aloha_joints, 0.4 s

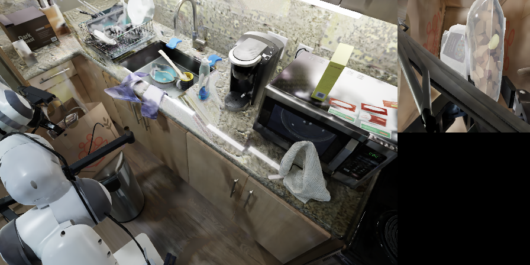R joints 87 56 7 -44 -23 106 -109, 822 -59 136, 13 -26 -96, -89 -45 0, 36. Camera -6 -142 889, 47 -39 -79, -63 -78 0
[1.525, 0.975, 0.122, -0.772, -0.400, 1.851, -1.903, 0.41]

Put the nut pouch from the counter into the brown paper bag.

[1.505, 0.972, 0.138, -0.798, -0.385, 1.891, -1.899, 0.54]
